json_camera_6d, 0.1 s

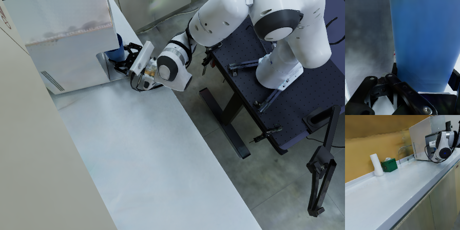R -241 -257 1123, -89 -39 25, 45 -86 25, 72. Camera 1082, 0 -29 -96
{"arm": {"position": [-0.241, -0.257, 1.123], "rotation": [-0.115, -0.332, -0.936, 0.450, -0.858, 0.249], "gripper": 0.072}}

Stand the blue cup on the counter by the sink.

{"arm": {"position": [-0.241, -0.258, 1.118], "rotation": [-0.112, -0.331, -0.937, 0.451, -0.857, 0.249], "gripper": 0.031}}
